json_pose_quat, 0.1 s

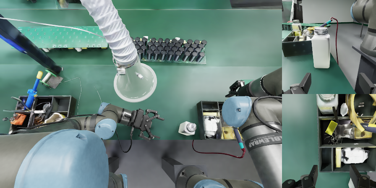R 353 -401 186, 0 0 -100, -100 3 0, 62. L 252 -110 62, -27 -93 -24, -96 28 0, 88. Camera 189 -1 790, 32 0 -95, 0 -100 0
{"right": {"position": [0.353, -0.401, 0.186], "rotation": [0.002, 0.696, -0.718, 0.000], "gripper": 0.062}, "left": {"position": [0.252, -0.110, 0.062], "rotation": [0.493, 0.475, -0.629, 0.369], "gripper": 0.088}}

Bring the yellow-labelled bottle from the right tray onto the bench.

{"right": {"position": [0.363, -0.493, 0.176], "rotation": [0.001, 0.696, -0.718, 0.001]}, "left": {"gripper": 0.087}}
